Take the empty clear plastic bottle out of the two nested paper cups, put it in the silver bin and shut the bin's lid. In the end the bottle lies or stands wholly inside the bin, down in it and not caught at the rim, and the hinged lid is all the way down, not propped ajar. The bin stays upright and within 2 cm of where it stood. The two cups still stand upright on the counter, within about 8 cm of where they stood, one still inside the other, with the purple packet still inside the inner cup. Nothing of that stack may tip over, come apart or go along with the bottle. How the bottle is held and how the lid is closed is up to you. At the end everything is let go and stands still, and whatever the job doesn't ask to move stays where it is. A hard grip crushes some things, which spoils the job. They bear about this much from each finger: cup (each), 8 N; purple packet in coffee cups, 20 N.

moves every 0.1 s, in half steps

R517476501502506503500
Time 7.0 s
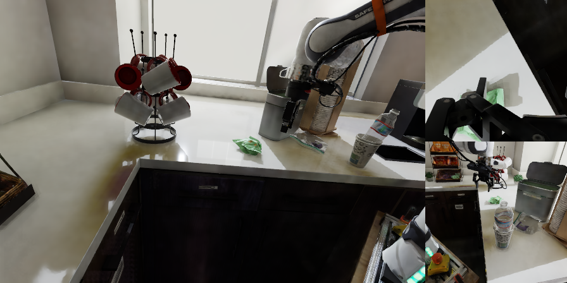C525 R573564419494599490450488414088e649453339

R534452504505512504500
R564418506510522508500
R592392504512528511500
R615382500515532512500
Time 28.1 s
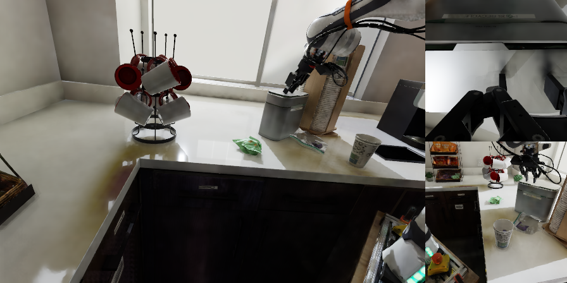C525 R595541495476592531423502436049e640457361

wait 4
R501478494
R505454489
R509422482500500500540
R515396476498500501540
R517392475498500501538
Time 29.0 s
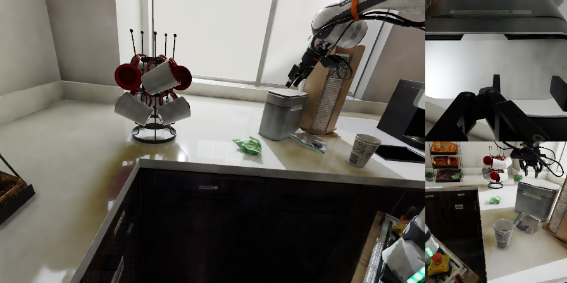C525 R597532493477592531423502436066e641456357

R518400476498500501528
R511434483497500499518
R506466491497500499508
R501490497
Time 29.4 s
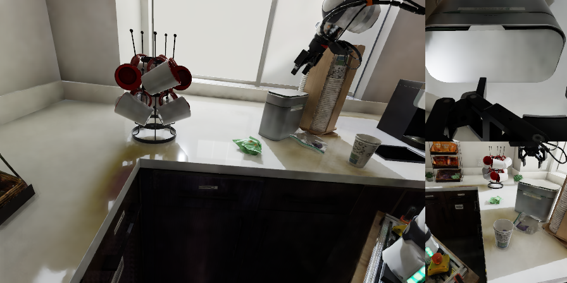C525 R599521490476592532423502437089e643455353

hold
hold
hold
R498498504
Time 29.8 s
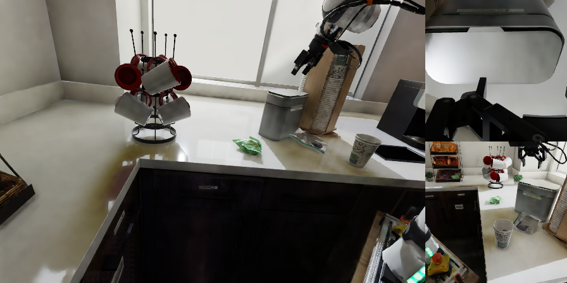C525 R599522490476592531423501436089e643455353

R499498506
R499498506
R499500506
hold
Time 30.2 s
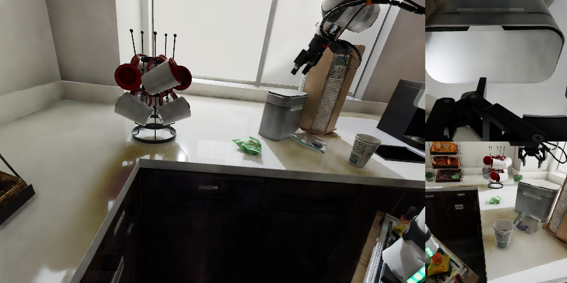C525 R598521490476592530423501436089e643455354

hold
hold
hold
hold
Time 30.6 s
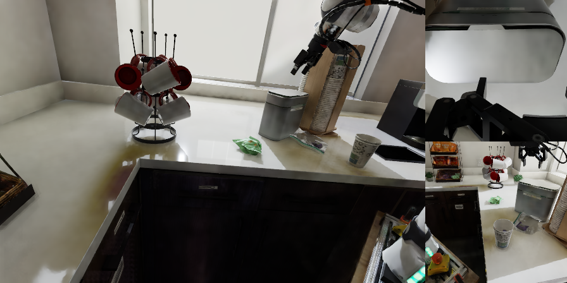C525 R598522490476592530423501436089e643455354

hold
hold
hold
hold
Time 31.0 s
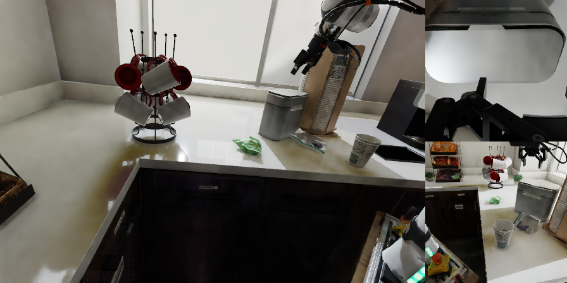C525 R598522490477592530423501436089e643455354

hold
hold
hold
hold
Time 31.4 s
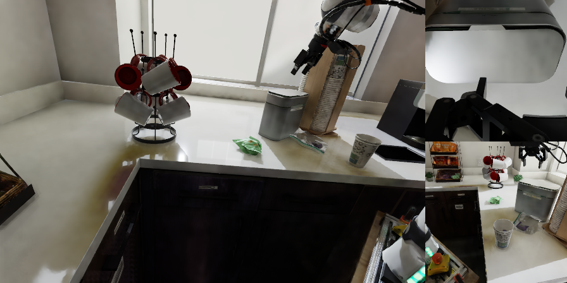C525 R598522491477592530423501437089e643455354

hold
hold
hold
hold
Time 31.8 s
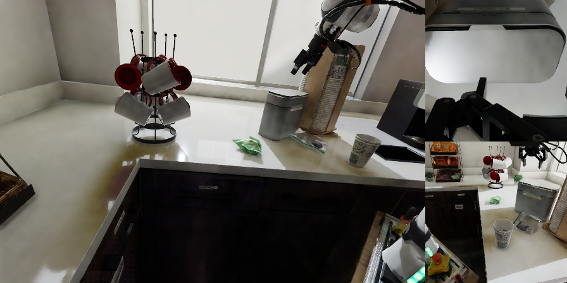C525 R598522491477592530423501437089e643455354

done
